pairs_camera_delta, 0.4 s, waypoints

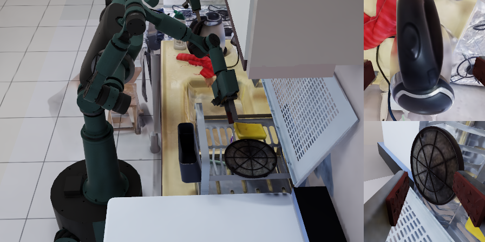R 167 -10 1492, 22 95 -21, -17 25 95, 37. L 72 -531 2252, 24 71 66, -23 -62 75, 85. Base. Head 20 49. Camera 1270, 0 -77 -64

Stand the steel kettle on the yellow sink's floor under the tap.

R: grip=-2 | L: position x=+8 y=+23 z=+17 rotation rx=-0.1 ry=+0.0 rz=+0.0 grip=+1 | base forward=+0 left=+0 turn_left=+0.0
